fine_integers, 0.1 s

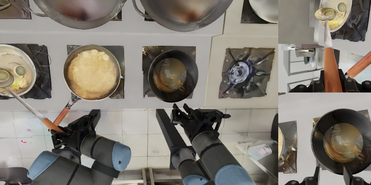R 435 -225 288, 30 15 -94, -8 -98 -18, 42. L 339 259 281, 5 86 -51, 10 -51 -85, 25. Camera 626 -35 861, -23 -5 -97, 1 -100 5
43475,-22524,28795,-29349,1623,-4480,4213,33864,25897,28114,-21043,-807,-1124,2523

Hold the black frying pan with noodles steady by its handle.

43480,-22531,28795,-29344,1630,-4482,4172,34578,25318,28468,-18749,3848,1637,28
